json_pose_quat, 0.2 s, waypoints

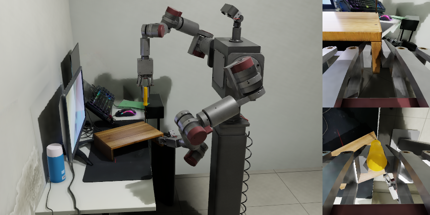R 404 -96 247, 1 0 -100, -100 -7 -1, 19. L 337 28 41, 46 -85 -26, -88 -47 0, 13. Camera 520 1773 856, -10 -93 -34, -99 11 0
{"right": {"position": [0.404, -0.096, 0.247], "rotation": [0.001, -0.731, 0.682, -0.003], "gripper": 0.019}, "left": {"position": [0.337, 0.028, 0.041], "rotation": [0.313, 0.680, -0.406, 0.524], "gripper": 0.013}}

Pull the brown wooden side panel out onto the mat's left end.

{"right": {"position": [0.403, -0.097, 0.247], "rotation": [0.001, -0.785, 0.619, -0.002], "gripper": 0.000}, "left": {"position": [0.337, 0.027, 0.041], "rotation": [0.314, 0.680, -0.406, 0.523], "gripper": 0.000}}
